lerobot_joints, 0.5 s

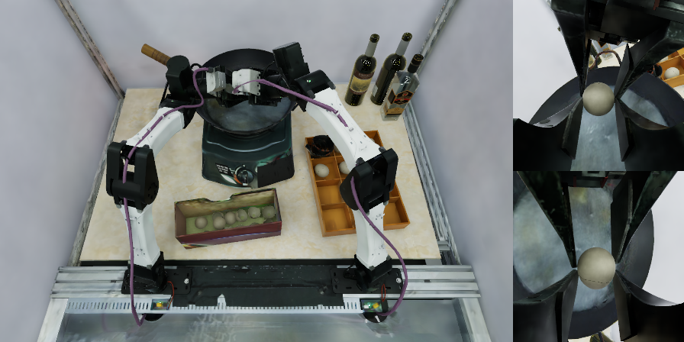R joints 29 119 126 -44 -22 -65, 490 -1 274, 46 69 -55, 78 -4 62, 41. L joints -13 119 97 25 73 26, 484 24 285, 5 -100 2, -89 -6 -46, 41. Camera -154 -25 959, 48 3 -88, 0 -100 -4
{"right_j1.pos": 29.3, "right_j2.pos": 118.8, "right_j3.pos": 125.8, "right_j4.pos": -43.7, "right_j5.pos": -22.1, "right_j6.pos": -64.9, "right_grip.pos": 48, "left_j1.pos": -13.4, "left_j2.pos": 118.6, "left_j3.pos": 96.6, "left_j4.pos": 24.5, "left_j5.pos": 72.9, "left_j6.pos": 25.5, "left_grip.pos": 47}

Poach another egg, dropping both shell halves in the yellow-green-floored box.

{"right_j1.pos": 28.3, "right_j2.pos": 112.9, "right_j3.pos": 117.8, "right_j4.pos": -43.3, "right_j5.pos": -21.3, "right_j6.pos": -62.2, "right_grip.pos": 35, "left_j1.pos": -10.5, "left_j2.pos": 108.4, "left_j3.pos": 89.8, "left_j4.pos": 16.2, "left_j5.pos": 75.3, "left_j6.pos": 29.5, "left_grip.pos": 34}
